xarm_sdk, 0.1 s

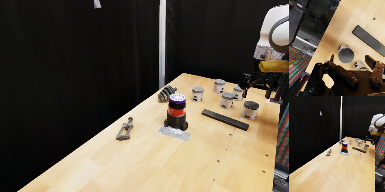R 424 -171 105, -1 3 -100, 86 51 0, 88. Camera 412 612 475, 53 -69 -48, -80 -60 -3
arm.set_servo_cartesian([424.0, -171.1, 105.1, 179.9, -1.8, 120.5])
arm.set_gripper_position(850)

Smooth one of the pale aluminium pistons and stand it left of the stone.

arm.set_servo_cartesian([427.6, -182.8, 99.8, 180.3, -0.4, 117.0])
